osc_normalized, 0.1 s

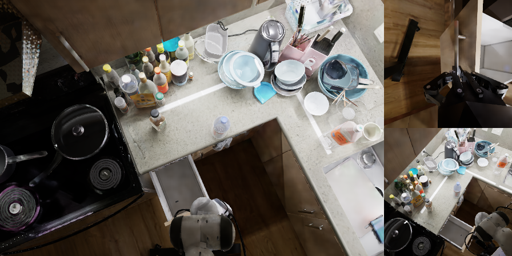R 323 -29 -204, 29 35 -89, 87 28 40, 13. Camera 444 6 1464, 23 -2 -97, -7 -100 1

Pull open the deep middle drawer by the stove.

[-0.031, -0.010, 0.001, -0.002, 0.009, -0.001, 1.00]
